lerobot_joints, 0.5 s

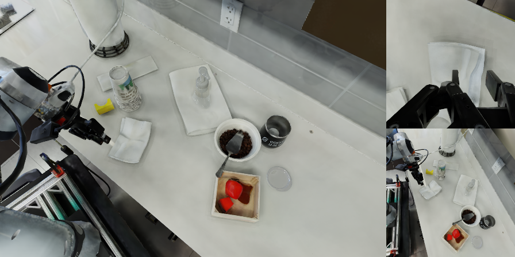R joints 36 6 24 -153 -43 125 61, 240 203 68, 29 -57 -77, -47 62 -63, 36. Camera 242 -236 820, 29 33 -90, 75 -66 0
{"j1.pos": 35.8, "j2.pos": 5.7, "j3.pos": 24.1, "j4.pos": -153.2, "j5.pos": -43.3, "j6.pos": 124.7, "j7.pos": 60.7, "grip.pos": 43}

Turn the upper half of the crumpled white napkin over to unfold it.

{"j1.pos": 36.1, "j2.pos": 10.6, "j3.pos": 23.3, "j4.pos": -149.8, "j5.pos": -47.0, "j6.pos": 124.4, "j7.pos": 64.7, "grip.pos": 43}
